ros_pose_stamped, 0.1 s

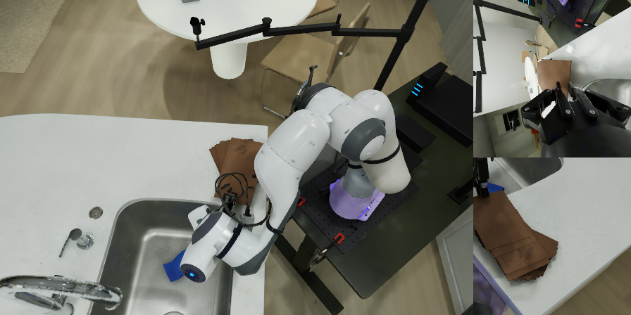R 401 -197 45, -71 -50 -49, 39 30 -87, 24. Camera 681 196 1039, -33 -44 -84, -81 59 1
pose: {position: {x: 0.4008, y: -0.1975, z: 0.0450}, orientation: {x: -0.388, y: -0.771, z: 0.445, w: 0.238}}
gripper: {position: 0.0235}

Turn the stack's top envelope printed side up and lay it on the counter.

pose: {position: {x: 0.3996, y: -0.1983, z: 0.0519}, orientation: {x: -0.387, y: -0.774, z: 0.449, w: 0.224}}
gripper: {position: 0.0000}
